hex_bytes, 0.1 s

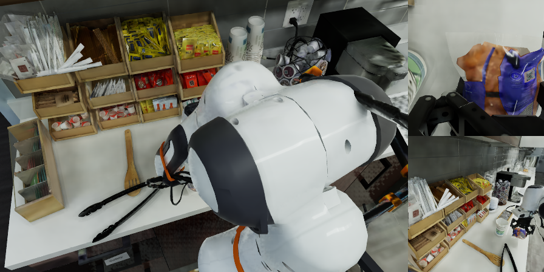R -12 840 457, 0 100 -1, 27 -1 -96, 80. Camera 904, 0 79 61, 100 -1 0

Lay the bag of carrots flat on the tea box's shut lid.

80280480680080080017A
